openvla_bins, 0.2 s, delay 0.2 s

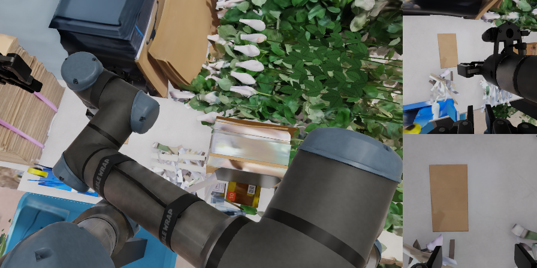R -227 -20 837, 0 33 94, 99 13 -5, 82. L -350 -100 596, 42 36 83, 89 1 -45, 17. Camera 899, 0 -33 -95

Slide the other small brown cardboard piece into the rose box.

128 135 146 128 128 128 240 128 128 128 128 128 128 49
